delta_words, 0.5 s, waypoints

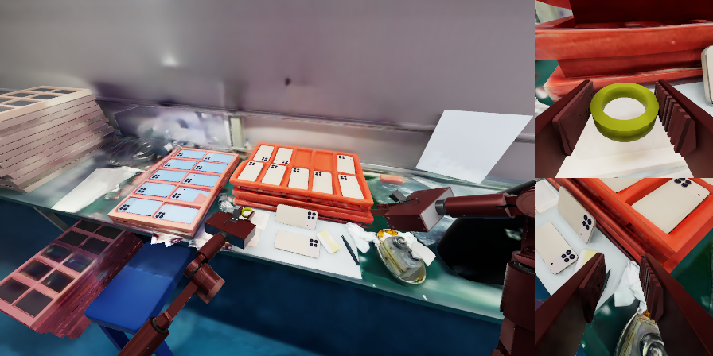R 349 449 374, -37 73 57, 84 0 55, 27. L -87 586 481, 40 28 87, 91 0 -42, 46. Base. Camera 646, 0 64 77, 100 0 0

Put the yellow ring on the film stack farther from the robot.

R right 0 tipaway 0 open 1 L right 1 down 23 away 7 tipaway 0 close 11 B500500500
